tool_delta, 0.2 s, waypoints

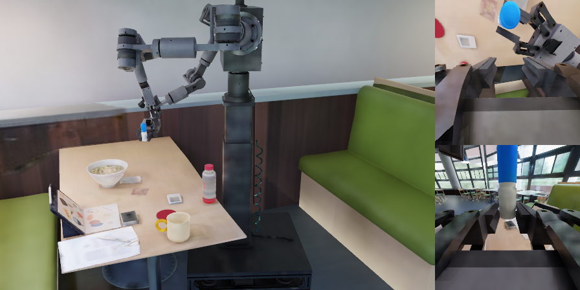R -357 661 1908, -4 10 -99, -100 0 4, 26. L -302 575 1915, 17 94 29, -35 -22 91, 45. Base. Camera 934, 0 34 94, 100 0 0

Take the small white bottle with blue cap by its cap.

R500500500500500500496 L516498495504508488501 B500500500
